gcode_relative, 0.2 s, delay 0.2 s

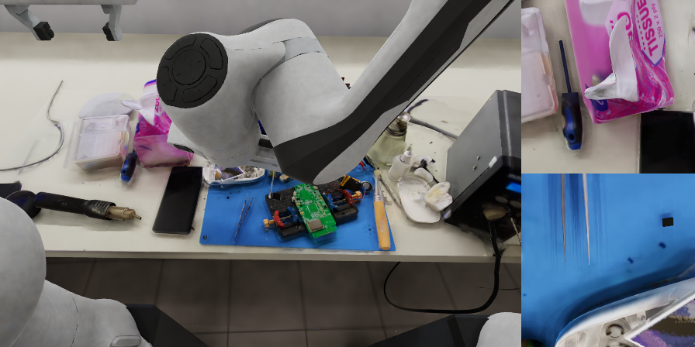R 300 105 89, 41 -9 -91, 23 97 1, 33. L 325 310 309, -2 -1 -100, 0 -100 1, 78. Camera -29 63 485, 60 2 -80, 3 -100 0

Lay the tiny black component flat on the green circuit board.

T1 G91 G1 X1.7 Y5.8 Z-3.7 A0.7 B2.9 C0.4 S33.2
